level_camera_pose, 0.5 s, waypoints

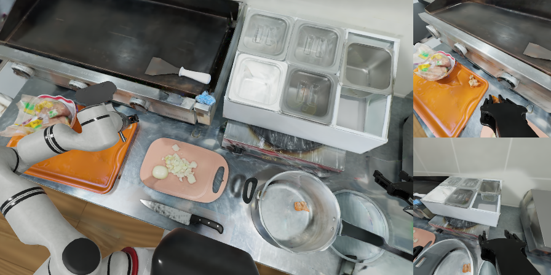R 487 591 119, 1 67 74, 100 0 -2, 62. L -273 707 331, -16 89 43, 94 1 34, 22. Camera 901, 0 93 36, 100 0 0
R622648280501567574600500498062 L432677333484589543594501534022

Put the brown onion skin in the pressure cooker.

R622648280501567574600500498063 L476665312512590542598497479016
